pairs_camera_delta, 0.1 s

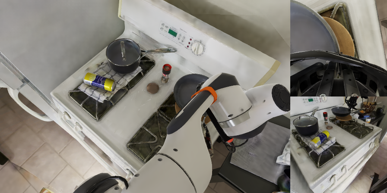R 277 67 780, -16 19 97, 48 87 -9, 5. Camera 827, 1 -45 -89

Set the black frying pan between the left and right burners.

position x=+5 y=-4 z=-20 rotation rx=-0.6 ry=+0.0 rz=+0.4 grip=-4
